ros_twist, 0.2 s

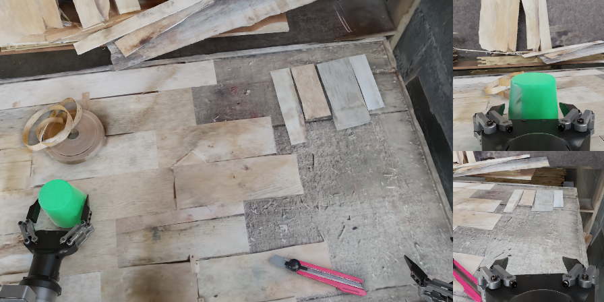R 297 -324 103, 79 23 -57, 28 -96 -1, 90. L 457 329 30, 98 -9 -19, -9 -100 1, 90. Camera 156 31 857, 42 -3 -91, -6 -100 0

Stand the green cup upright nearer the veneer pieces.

right_twist: {linear: {x: 0.000, y: 0.000, z: 0.000}, angular: {x: 0.00, y: 0.00, z: 0.00}}
right_gripper: {position: 0.090}
left_twist: {linear: {x: -0.006, y: 0.001, z: -0.001}, angular: {x: 0.00, y: 0.00, z: 0.00}}
left_gripper: {position: 0.090}
